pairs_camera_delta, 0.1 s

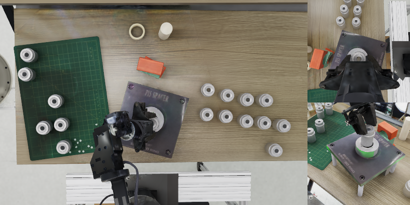R -10 47 706, 47 -4 88, 0 100 4, 30. Camera 866, 5 5 -100

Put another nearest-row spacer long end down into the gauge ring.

position x=+0 y=+0 z=+7 rotation rx=-0.2 ry=+0.2 rz=-0.1 grip=-30
